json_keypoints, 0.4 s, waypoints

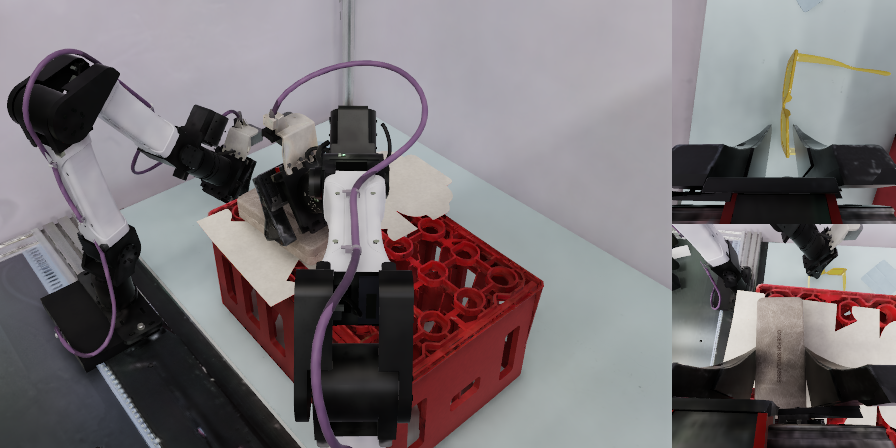R 209 75 241, -9 83 -55, 100 9 -3, 67. L 313 404 30, 68 15 -72, 21 -98 0, 34. Camera -179 -491 817, 49 58 -65, 77 -64 1
{"right": {"points": [219.8, -24.1, 307.3, 165.2, 71.3, 242.3, 251.9, 79.6, 240.0]}, "left": {"points": [231.3, 385.9, 116.6, 318.3, 377.1, 30.1, 306.8, 430.3, 30.2]}}

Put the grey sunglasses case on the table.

{"right": {"points": [220.2, -24.5, 345.9, 186.7, 73.1, 280.5, 233.0, 77.6, 280.0]}, "left": {"points": [229.8, 386.4, 166.5, 317.3, 376.1, 80.5, 306.3, 430.0, 80.5]}}
